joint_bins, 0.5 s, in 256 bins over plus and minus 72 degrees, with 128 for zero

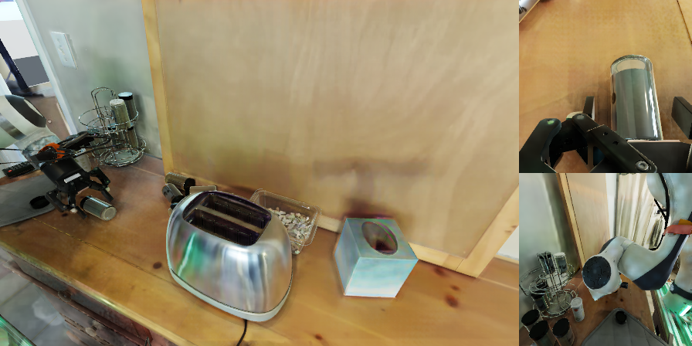R joints 11 6 20 -146 -44 116 -27, 360 51 22, 1 -70 -72, -100 -1 0, 75. Camera 84 -565 526, 75 35 -57, 45 -89 5

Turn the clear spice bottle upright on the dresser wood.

128 128 128 128 128 128 127 90
